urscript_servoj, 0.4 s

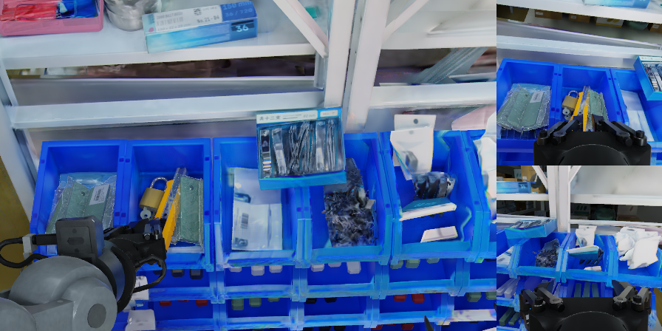R joints -81 64 25 119 23 -21 10, 531 -224 84, 95 12 -27, 13 -99 3, 89. L joints -49 -52 109 -96 -135 -6 -26, 661 160 114, 74 -19 -64, -8 -98 19, 15. Camera 138 56 968, 58 -2 -81, -4 -100 0
servoj([-1.4086, 1.1171, 0.4435, 2.0751, 0.4067, -0.3637, 0.1787]) # right
rq_move(0) # right
servoj([-0.8481, -0.8990, 1.8981, -1.6766, -2.3543, -0.1008, -0.4546]) # left
rq_move(212) # left

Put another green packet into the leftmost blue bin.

servoj([-0.7823, -0.9129, 1.8554, -1.7005, -2.3260, -0.1486, -0.4970]) # left
